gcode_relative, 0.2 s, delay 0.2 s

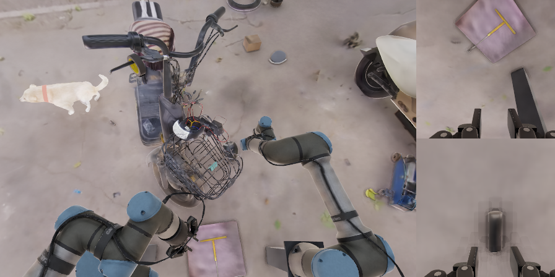R 741 -312 45, 0 0 -100, -99 -13 0, 37. L 65 77 652, -26 -35 -90, 85 -53 -5, 32. Camera 77 21 1467, 43 1 -90, 2 -100 0

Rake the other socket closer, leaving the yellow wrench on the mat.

T1 G91 G1 X0.0 Y0.0 Z0.0 A0.0 B0.0 C0.0 S37.1
T2 G91 G1 X7.2 Y-25.9 Z-16.8 A3.4 B-1.2 C-4.6 S31.4
